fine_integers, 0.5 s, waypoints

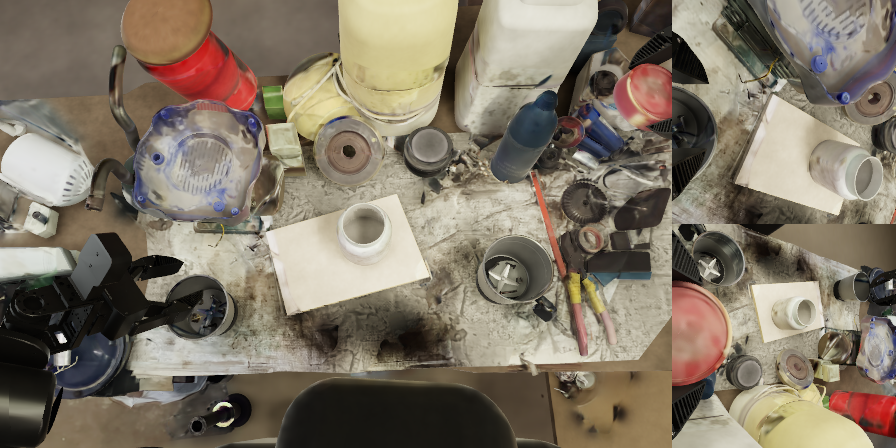R 446 -317 339, -4 68 -73, 100 7 1, 75. L 285 285 141, 35 -50 -79, -78 -62 4, 54. Camera 145 6 868, 29 6 -95, -1 -100 -7
44576,-31652,33896,-17097,-18412,-6925,7455,28469,28502,14107,24499,-11602,7989,5380

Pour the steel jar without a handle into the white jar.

44576,-31667,33901,-17104,-18410,-6943,3342,26773,31826,14555,24544,-11623,7668,4540
